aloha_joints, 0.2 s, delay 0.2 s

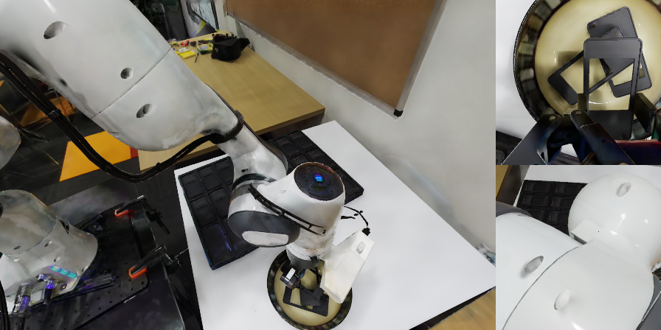R joints -35 37 -1 -116 0 152 -144, 478 -347 89, 0 0 -100, -96 -29 0, 51. Camera 304 -496 696, 31 63 -71, 85 -52 -10
[-0.615, 0.650, -0.011, -2.016, 0.008, 2.658, -2.512, 0.59]

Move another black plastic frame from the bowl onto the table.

[-0.612, 0.557, -0.029, -2.213, 0.024, 2.765, -2.452, 0.40]
